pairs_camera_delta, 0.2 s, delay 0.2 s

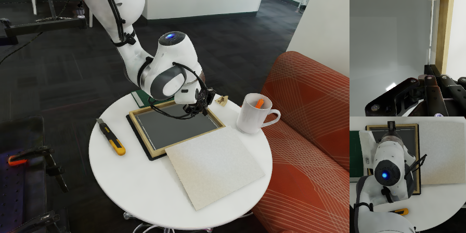R 110 -17 818, 33 52 78, 82 -58 4, 4. Camera 551, 9 -74 -67

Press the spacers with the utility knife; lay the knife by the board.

position x=-20 y=-24 z=-37 rotation rx=-3.2 ry=-2.8 rz=+2.7 grip=+37
